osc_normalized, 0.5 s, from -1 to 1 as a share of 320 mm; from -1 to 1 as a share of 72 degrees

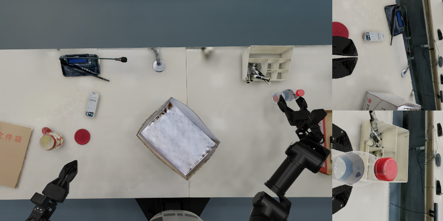R 580 -566 120, 82 7 -57, 9 -100 0, 62. L 267 443 248, 76 -31 -58, -38 -93 0, 0. Camera 474 30 1172, 3 1 -100, 0 -100 -1

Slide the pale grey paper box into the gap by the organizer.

[-0.001, 0.001, 0.005, -0.002, -0.001, -0.003, -1.00, 0.000, 0.000, -0.002, 0.000, 0.000, 0.000, 1.00]
